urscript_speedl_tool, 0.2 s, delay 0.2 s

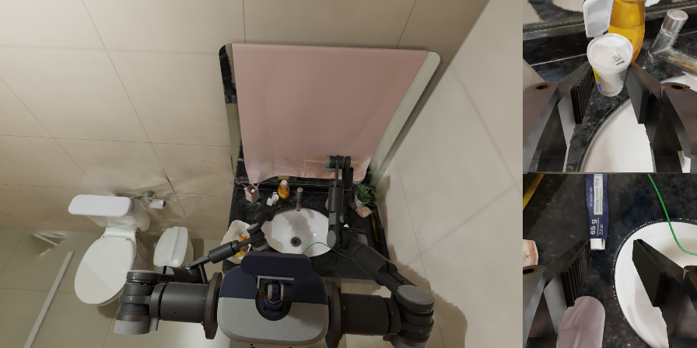R 414 1261 622, 15 94 -29, -85 -3 -53, 40. L 70 1293 732, 31 61 73, 93 -3 -37, 30. Camera 1383, 0 82 57, 100 0 0

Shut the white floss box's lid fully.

speedl(in_tool([-0.124, 0.087, -0.192, 0.81, -0.65, -0.42]), a=5) # right
rq_move(247) # right
speedl(in_tool([0.044, 0.259, 0.048, -0.98, 0.20, 0.61]), a=5) # left
rq_move(255) # left
